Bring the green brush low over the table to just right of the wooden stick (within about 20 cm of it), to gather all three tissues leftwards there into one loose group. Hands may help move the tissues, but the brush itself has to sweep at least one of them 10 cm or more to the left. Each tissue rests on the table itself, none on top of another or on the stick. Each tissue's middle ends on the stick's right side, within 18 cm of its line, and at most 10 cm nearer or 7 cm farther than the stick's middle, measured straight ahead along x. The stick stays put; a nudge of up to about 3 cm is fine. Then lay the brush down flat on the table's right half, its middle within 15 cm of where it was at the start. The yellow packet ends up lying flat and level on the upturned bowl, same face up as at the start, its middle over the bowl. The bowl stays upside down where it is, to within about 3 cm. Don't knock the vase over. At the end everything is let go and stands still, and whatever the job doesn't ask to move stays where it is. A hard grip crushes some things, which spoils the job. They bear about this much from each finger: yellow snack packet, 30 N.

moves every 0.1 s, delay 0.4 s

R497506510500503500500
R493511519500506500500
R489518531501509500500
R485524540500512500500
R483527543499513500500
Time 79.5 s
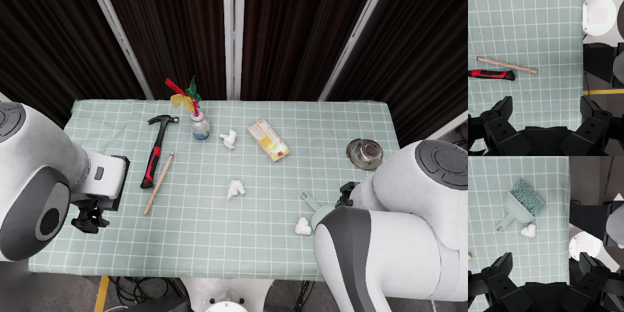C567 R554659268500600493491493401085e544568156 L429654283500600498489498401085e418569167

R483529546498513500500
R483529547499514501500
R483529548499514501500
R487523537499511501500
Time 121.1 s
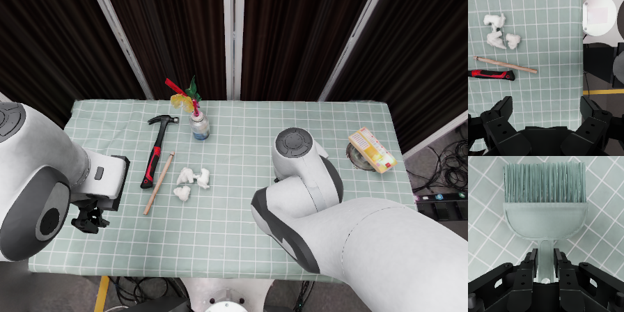C567 R542705304520598504555492417021e541566216 L429654283500600498489498401085e418569167

R506505481505503501490
R504504483504502502490
R503504484504501502490
R504504483503501502490
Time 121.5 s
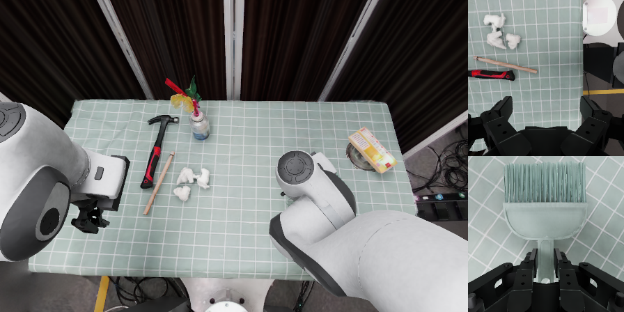C567 R549707300528595511550495414021e544565215 L429654283500600498489498401085e418569167

R504505482503502502490
R504505482503502502490
R501504483503501503490
R498504484502500504490
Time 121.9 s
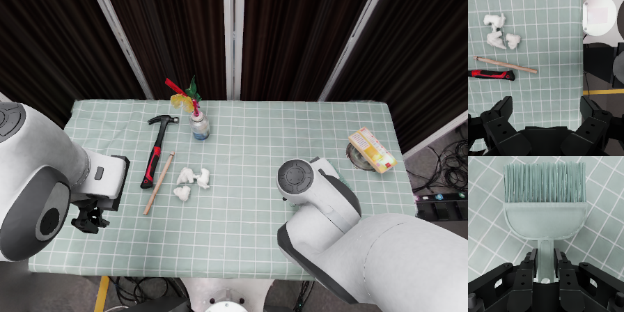C567 R552708299531594513548496412021e544565214 L429654283500600498489498401085e418569167

R496503485501500505490
R495502486501500505490
R495502486501500505490
R495502486500500505490
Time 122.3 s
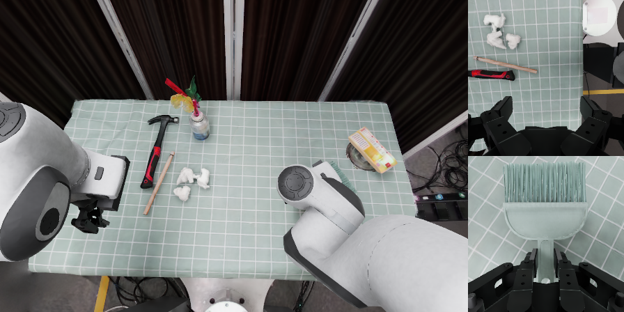C567 R554708298534593515546497411021e545565214 L429654283500600498489498401085e418569167

R496502487500499504490
R497501491
R498500495
hold
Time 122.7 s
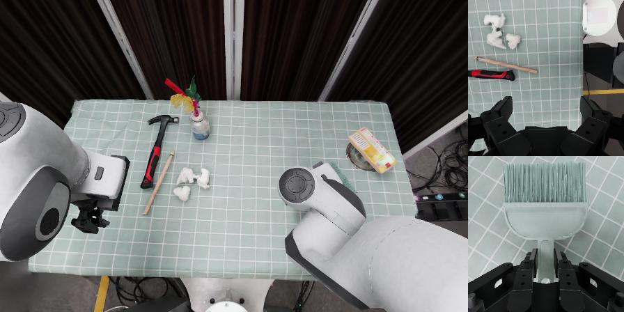C567 R554709298533593516546498411021e545565214 L429654283500600498489498401085e418569167

hold
R501500502
R502501502
R502501502
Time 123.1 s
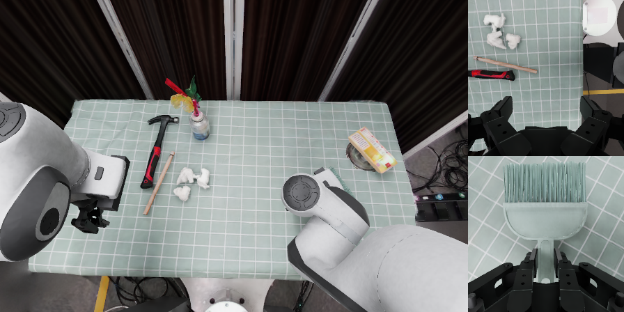C567 R553709294530594516546500411021e546564212 L429654283500600498489498401085e418569167

R501501502
R501501502
R500501502
R500501502
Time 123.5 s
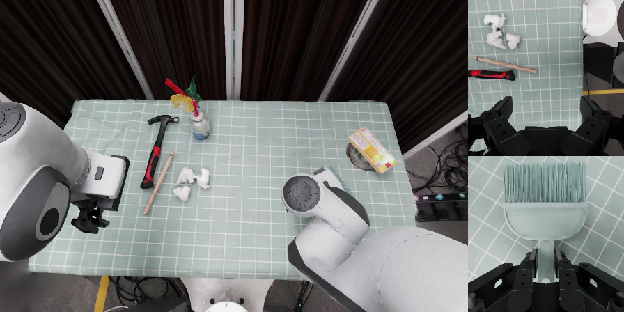C567 R553709294530594516547500412021e547564212 L429654283500600498489498401085e418569167

R500501502
R500510502
R500519502
R500529501
R501536501
R500535502
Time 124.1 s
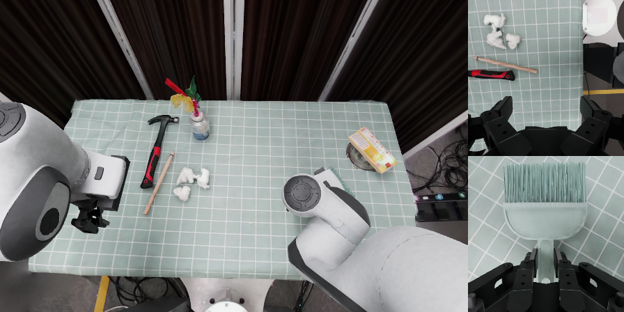C567 R553709294530594516547500412020e546564212 L429654283500600498489498401085e418569167

R500531503500503499490
R500523504500503499490
R499516505501503500490
R499510505501503500530
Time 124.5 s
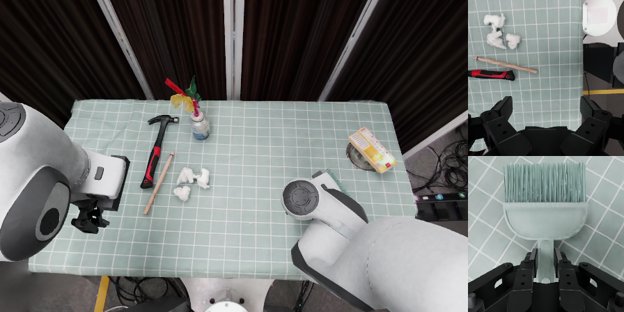C567 R553715294529594516549500413020e544566218 L429654283500600498489498401085e418569167

R498505504501502500530
R498503503501502500530
R498502503501502500523
R498502502501502500514
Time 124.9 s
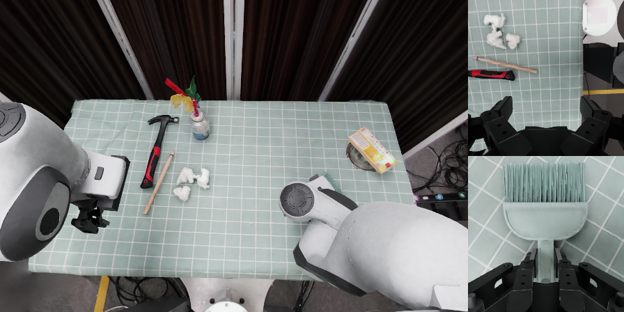C567 R553722294530594515548499413020e541569225 L429654283500600498489498401085e418569167

R498502501501502500505
R498502501
R498502501
R498501501
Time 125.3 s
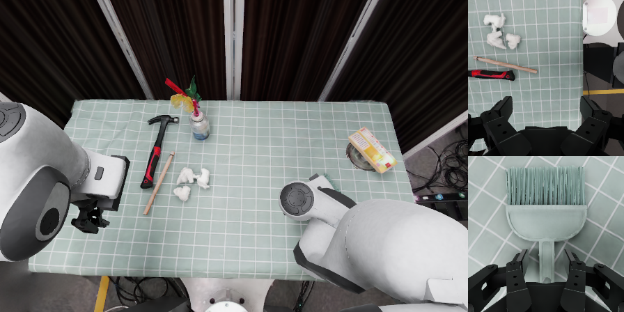C567 R553722294530594515548499412049e541570226 L429654283500600498489498401085e418569167

hold
hold
hold
hold
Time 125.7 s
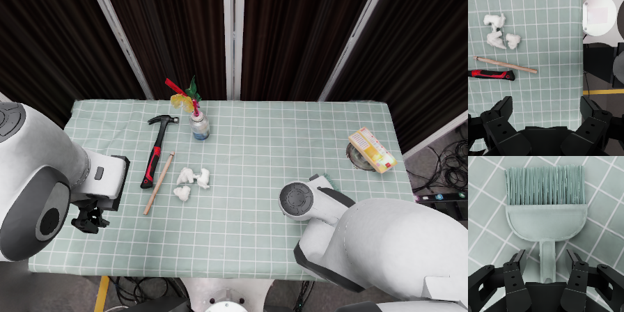C567 R553723294530594516547500412051e541570227 L429654283500600498489498401085e418569167

R501489499
R501479499
R502459499500500500534
R502442497499500499534
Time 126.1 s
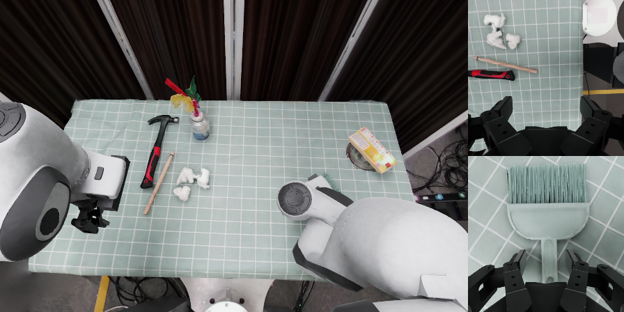C567 R553723295530594516547500412051e541570226 L429654283500600498489498401085e418569167

R501432493499500499531
R500429487498500500522
R500441483498499501514
R500454481497499501505
R500472480497499501500
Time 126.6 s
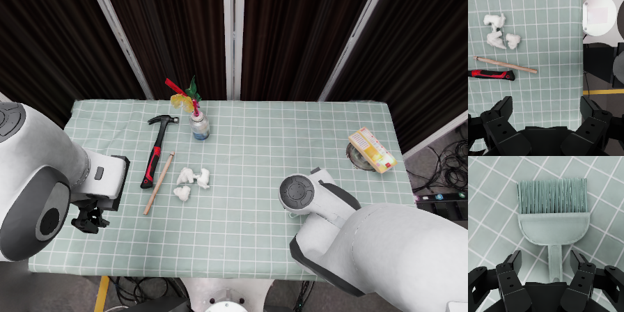C567 R553715298531594517546501411067e543567220 L429654283500600498489498401085e418569167

R499486481496499501500
R499494482496499501500
R499498484495499500500
R499498486496499500500
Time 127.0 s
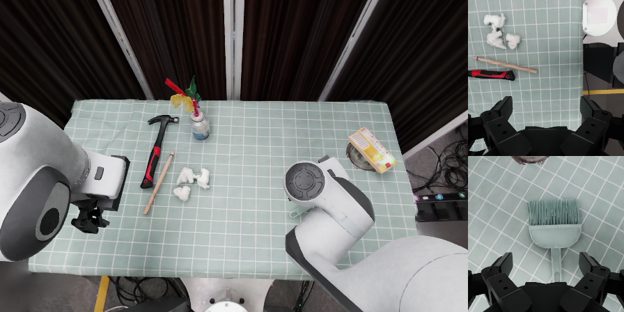C567 R553698299531593519546503411085e549562204 L429654283500600498489498401085e418569167

R499498487496499500500
R500497489497499500500
R501497493
R502497496
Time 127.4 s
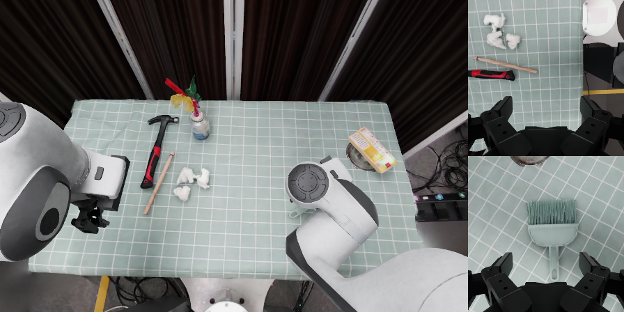C567 R553696297530593518546503411085e551562200 L429654283500600498489498401085e418569167

R502498499
hold
hold
hold
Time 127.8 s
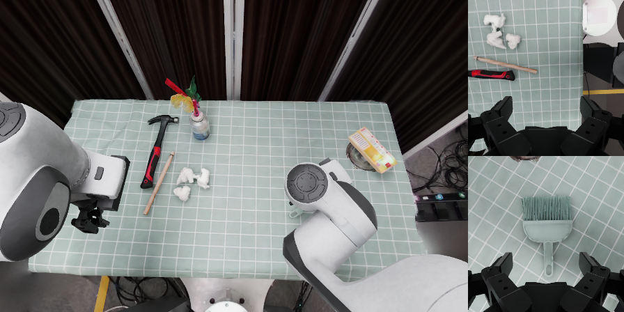C567 R553696295530594516547500412085e551562199 L429654283500600498489498401085e418569167

hold
hold
hold
hold
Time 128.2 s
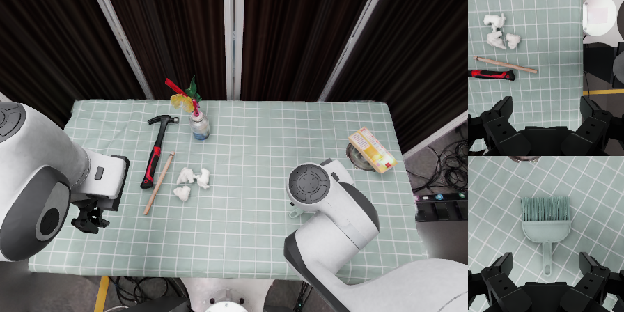C567 R553695294530594516547500412085e552562197 L429654283500600498489498401085e418569167

hold
hold
hold
hold
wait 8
